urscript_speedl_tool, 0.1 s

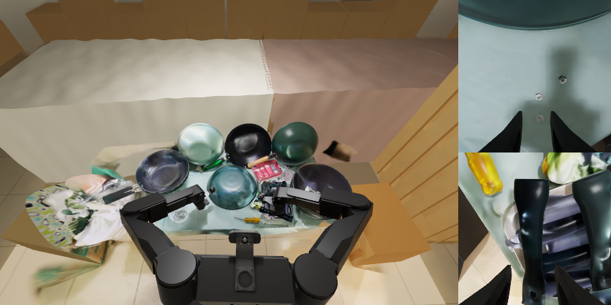R 244 1081 489, 0 100 0, 34 0 94, 42. L -171 1131 536, 1 100 0, 64 0 -76, 27. Camera 1171, -1 77 64, 100 1 0

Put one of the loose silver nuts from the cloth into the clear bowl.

speedl(in_tool([0.000, 0.000, 0.000, 0.00, 0.00, 0.00]), a=5) # right
rq_move(147) # right
speedl(in_tool([0.013, 0.009, 0.022, -0.04, 0.03, 0.07]), a=5) # left
rq_move(182) # left
